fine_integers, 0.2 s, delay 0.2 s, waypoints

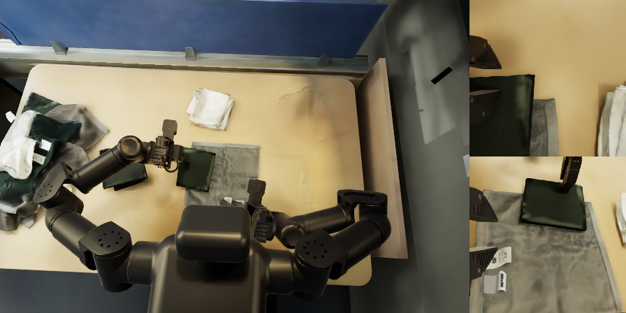R 199 -27 110, 33 43 -84, 1 -89 -45, 34. L 385 183 41, 13 -2 -99, -9 -100 0, 29. Camera 50 -42 1193, 30 0 -96, 4 -100 1
19927,-2749,11009,-26351,1004,-4524,3449,38474,18256,4124,31215,-1384,2085,2929

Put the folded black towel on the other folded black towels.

19955,-2731,11009,-26360,996,-4514,3393,38502,18278,4121,31251,-1362,2098,0
